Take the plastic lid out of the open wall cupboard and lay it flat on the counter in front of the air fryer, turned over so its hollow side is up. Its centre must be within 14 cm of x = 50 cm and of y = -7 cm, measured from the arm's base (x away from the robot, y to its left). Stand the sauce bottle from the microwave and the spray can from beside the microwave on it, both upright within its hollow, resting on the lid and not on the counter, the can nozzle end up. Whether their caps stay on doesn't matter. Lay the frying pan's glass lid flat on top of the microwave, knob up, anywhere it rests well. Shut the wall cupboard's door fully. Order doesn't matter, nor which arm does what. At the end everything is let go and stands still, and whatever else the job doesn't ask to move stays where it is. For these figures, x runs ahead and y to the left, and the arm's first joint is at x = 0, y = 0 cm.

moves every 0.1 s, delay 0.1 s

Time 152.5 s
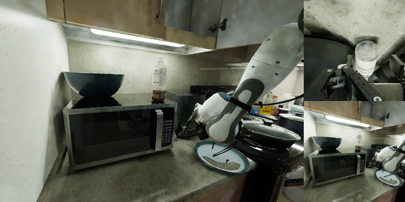C512 R549587423463576553417499444062e608465324

hold
hold
hold
hold
hold
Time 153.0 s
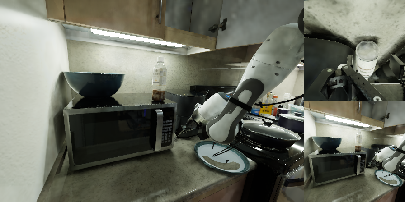C512 R549587423463576553417499444062e608466325

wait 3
R494508509502500501500
R488514517503500502500
R483519523504500502500
R480522524505500502500
R484518519504500501500
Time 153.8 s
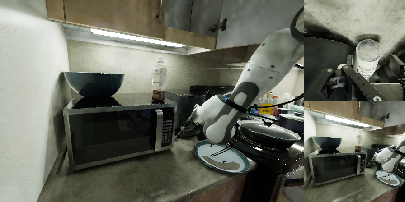C512 R547589426462575555417499444062e607469327

R486516515503500501500
R490514512
R493512511
R494510510
R495507508
